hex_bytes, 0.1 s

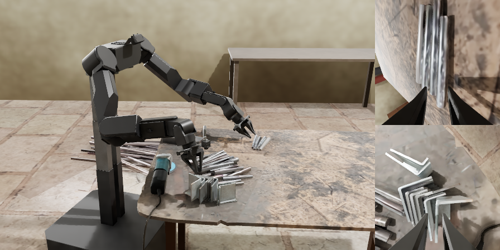R 39 680 1362, 32 90 -30, -70 1 -72, 20. L 342 763 1939, 66 72 -21, -69 70 21, 29. Camera 804, 0 34 94, 100 0 0

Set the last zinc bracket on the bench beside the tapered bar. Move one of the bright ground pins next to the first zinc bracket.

7ED80F8287E48007F7CC781D809830800800800B77
